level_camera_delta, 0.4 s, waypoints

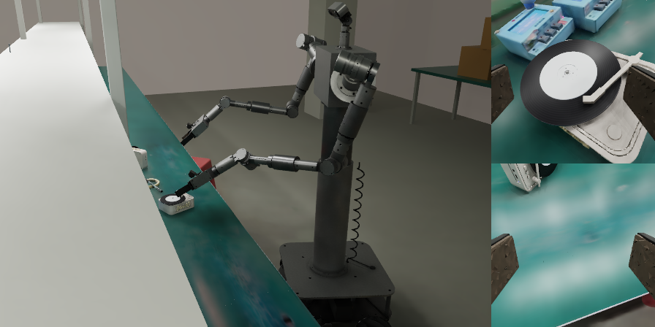R -326 717 2327, -74 67 -3, -4 0 100, 78. L -261 753 1729, -83 55 5, 19 21 96, 78. Base. Camera 835, 0 34 94, 100 0 0

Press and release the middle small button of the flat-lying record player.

R500500500 L496500503501500501500 B500500500
